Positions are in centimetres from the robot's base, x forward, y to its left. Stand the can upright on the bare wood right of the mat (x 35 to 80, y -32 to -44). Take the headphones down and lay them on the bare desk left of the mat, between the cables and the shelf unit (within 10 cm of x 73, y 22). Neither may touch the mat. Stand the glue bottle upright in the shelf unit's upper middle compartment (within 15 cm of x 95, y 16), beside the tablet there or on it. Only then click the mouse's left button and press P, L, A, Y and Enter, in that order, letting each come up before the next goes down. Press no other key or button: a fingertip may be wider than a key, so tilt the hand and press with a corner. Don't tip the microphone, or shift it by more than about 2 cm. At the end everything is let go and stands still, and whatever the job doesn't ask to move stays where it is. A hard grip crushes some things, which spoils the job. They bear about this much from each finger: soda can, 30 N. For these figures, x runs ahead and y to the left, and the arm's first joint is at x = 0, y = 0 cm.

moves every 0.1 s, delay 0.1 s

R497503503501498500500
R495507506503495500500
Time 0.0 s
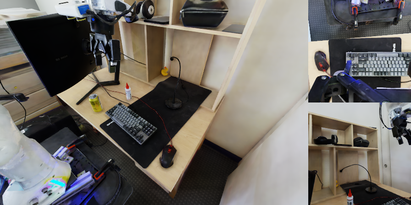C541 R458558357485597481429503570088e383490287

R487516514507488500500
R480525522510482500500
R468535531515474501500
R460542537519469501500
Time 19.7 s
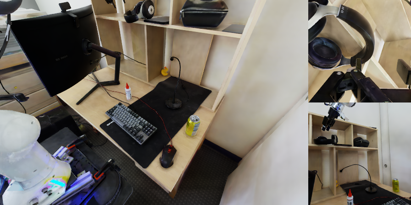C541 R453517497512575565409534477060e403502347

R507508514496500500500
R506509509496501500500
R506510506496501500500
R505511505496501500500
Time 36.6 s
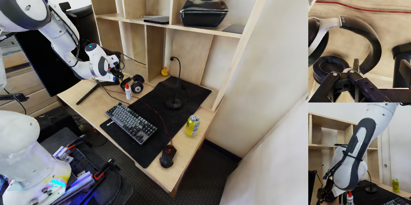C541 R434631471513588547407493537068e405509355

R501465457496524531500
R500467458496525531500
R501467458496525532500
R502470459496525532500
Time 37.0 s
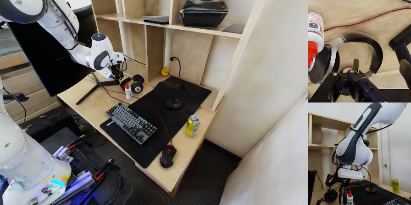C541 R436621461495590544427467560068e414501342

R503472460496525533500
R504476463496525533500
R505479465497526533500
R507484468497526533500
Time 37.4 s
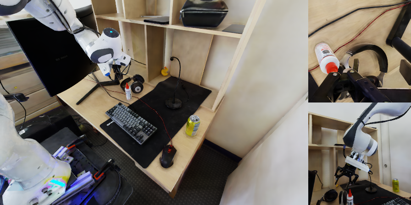C541 R439614451477587544460450577068e415497333

R508488471497527534500
R510493473497527534500
R511496476497528535500
R514501478497529535500
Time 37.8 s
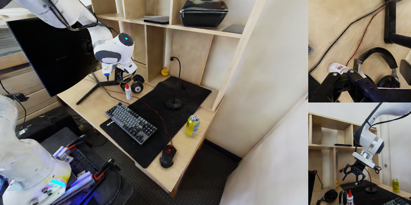C541 R443613443461577551499445583068e417495328

R516505480497529535500
R518511483497529535500
R520517486497529536500
R523523489497530537500
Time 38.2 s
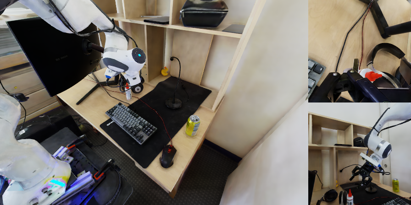C541 R449615436454564561539453579068e422497326

R525527491497530537500
R527531492497529537500
R528532493497529537500
R527529496498526534500
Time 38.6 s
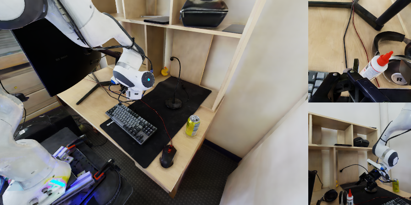C541 R456624430453550573572475564068e433502326

R526525499498524530500
R522517503499518523500
R517511505500514518500
R512504507500509512500
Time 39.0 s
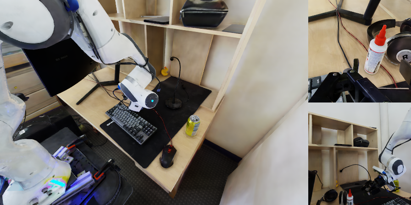C541 R462632428457541580587494550068e441507326

R508500507500506508500
R507498507500505506500
R506497507500504505500
R505497506500504504500
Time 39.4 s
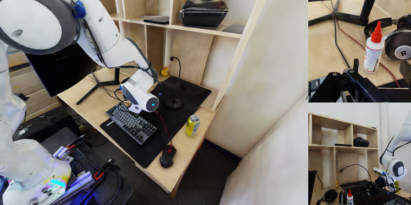C541 R463632428457539581588498548068e443509326

R505498506500504504500
R504499505500503503500
R502501503
R501501502
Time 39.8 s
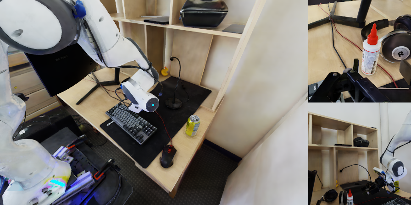C541 R464631429459538583589500545068e443509326

R500501502
hold
hold
hold
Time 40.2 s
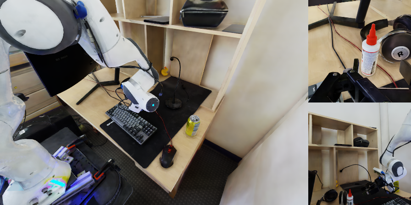C541 R464632430458538583590501545068e443509327

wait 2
R497503503
R495506506
R487515517
R482524526
R477532535
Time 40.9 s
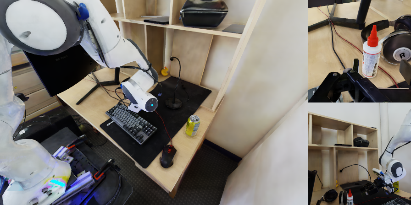C541 R461633433458536583590502544068e444512329

R475537541
R479534540500499497500
R484530536500500497500
R492522528500500497500
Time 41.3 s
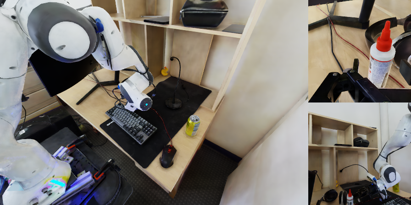C541 R453642444457537582589503545068e447518336

R496516521500501497500
R500509513500501496500
R502505508500501496500
R502503504500500496500
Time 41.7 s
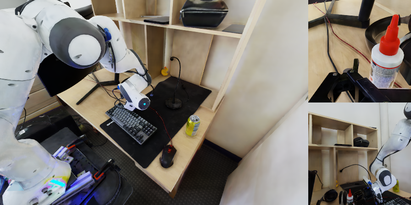C541 R452646449457536583589503545068e448522339

R502502502500500496500
R501502502500500496460
R501503501500500497460
R500502501500500498460
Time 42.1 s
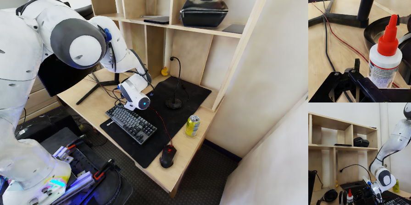C541 R452646449458537583589502545056e448522340

R501501501500500499460
R501500500500500499460
R502500499500500500460
R501500499500500500460
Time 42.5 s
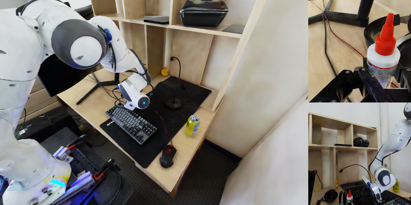C541 R452646450458538583589501545041e449522340

R501500499500500500460
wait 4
R500492499
R500485499
R500465499
R499446499
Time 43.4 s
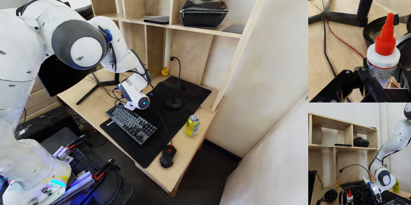C541 R453645450459537583590500545041e448521339

R498442498
R494446494
R491462490
R490477488
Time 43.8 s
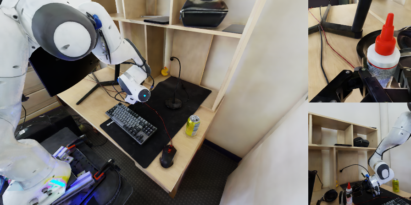C541 R455633452460537584590498544041e444515337

R490487488498499502490
R491492490499499503490
R493492492
R496492496
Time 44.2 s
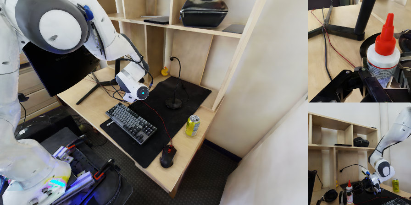C541 R453630450460538583590499544041e441512335

R498493498
R500496500
hold
hold
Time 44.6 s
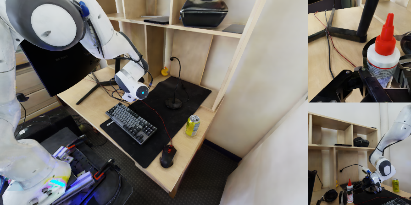C541 R452628449459537583590501544041e440510334

R501502501
R501502501
R500502501
R500502501
R500502501
R500502501
R500502501
R499502502
R499502502
R500501501
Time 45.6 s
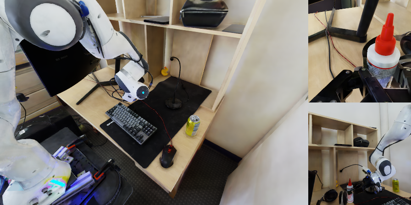C541 R452628449458537583590501545041e440510334

R501501501
R501501501
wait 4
R501500502
R504494503
R506487504500502499490
R512469507500505499490
R517453509499508500490
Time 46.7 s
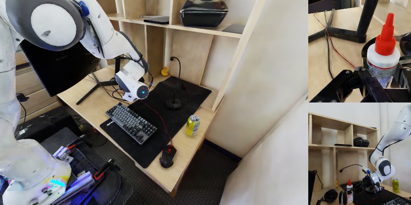C541 R453628450459537583590500544041e439510334

R525429512499512500490
R529412514499515500490
R531402514498517500490
R530400514497518500490
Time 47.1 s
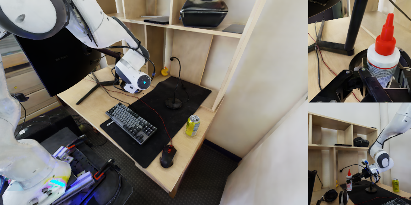C541 R461610455466535587593500537041e432504331

R527401515497518500490
R524404517497519500490
R521406521498519500490
R518407523498519501490
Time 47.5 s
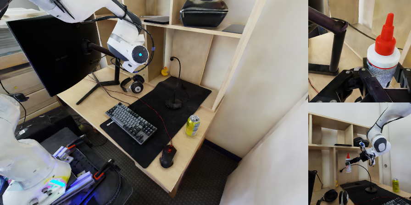C541 R471576462482537591598499520041e417495326

R515408527499519501490
R513410529498518501490
R511413531499518501490
R509415533499518501490
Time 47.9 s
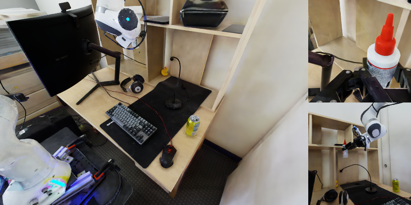C541 R474548471496538593600499504041e409492324

R509424532500516501490
R508432531500515501490
R511444533501513502490
R513453537502512502490
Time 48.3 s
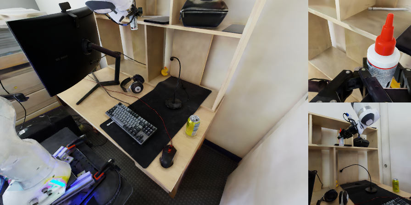C541 R474526479508540591600498492041e408493326

R516465544502511502490
R519472551503509502490
R521483566503508502490
R524491579504506501490
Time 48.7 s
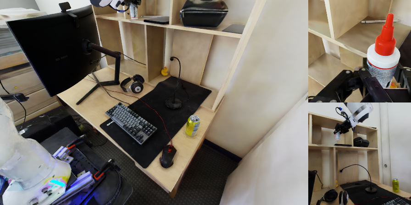C541 R476517491515541590599499484041e412497334

R525500584505505501490
R524505585505503501490
R522505574505502501490
R520501561504501501490
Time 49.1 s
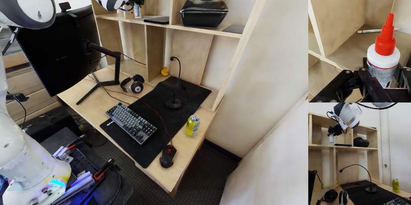C541 R480521512518541589598499481041e419509351

R517501543504501501490
R514502528504501501490
R511503516504501501490
R509505509504502501490
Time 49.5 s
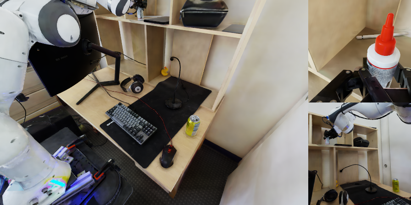C541 R483524522517540590598499481041e422521361

R507504505503501501490
R507504503
R507504503
R507504503e499506505
R507504503e499506505
